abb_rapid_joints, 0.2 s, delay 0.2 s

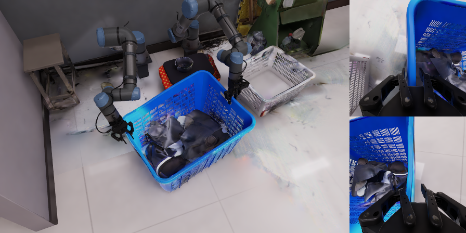R joints -107 -137 -59 -52 111 -25, 826 -516 355, 44 24 -86, 24 -96 -15, 45. L joints -81 -123 -80 -49 82 -7, 787 183 353, 34 -9 -94, 22 -96 17, 44. Camera 1612 -508 1650, -54 19 -82, 35 94 -1
T_ROB_R: MoveAbsJ [-106.8,-136.7,-58.9,-51.9,111.3,-24.9], vmax, fine, tool0;
T_ROB_R: g_MoveTo 45.0;
T_ROB_L: MoveAbsJ [-80.9,-122.8,-79.9,-48.8,82.0,-7.3], vmax, fine, tool0;
T_ROB_L: g_MoveTo 44.1;

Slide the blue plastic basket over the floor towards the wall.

T_ROB_R: MoveAbsJ [-106.4,-136.6,-59.3,-51.5,111.2,-24.6], vmax, fine, tool0;
T_ROB_R: g_MoveTo 44.9;
T_ROB_L: MoveAbsJ [-80.6,-122.8,-79.9,-48.8,82.3,-7.2], vmax, fine, tool0;
T_ROB_L: g_MoveTo 44.6;
